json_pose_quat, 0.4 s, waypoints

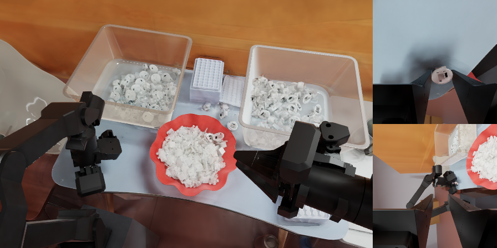R 168 34 303, 23 92 -31, -5 -30 -95, 24. L 153 399 21, -19 22 -96, -80 -60 2, 31. Camera 27 82 636, 48 13 -87, 26 -97 -1
{"right": {"position": [0.168, 0.034, 0.303], "rotation": [0.584, -0.803, 0.089, -0.076], "gripper": 0.024}, "left": {"position": [0.153, 0.399, 0.021], "rotation": [0.055, -0.883, 0.446, 0.133], "gripper": 0.031}}

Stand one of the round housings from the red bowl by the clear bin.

{"right": {"position": [0.168, 0.034, 0.302], "gripper": 0.025}, "left": {"position": [0.153, 0.400, 0.021], "rotation": [0.054, -0.883, 0.446, 0.135], "gripper": 0.044}}
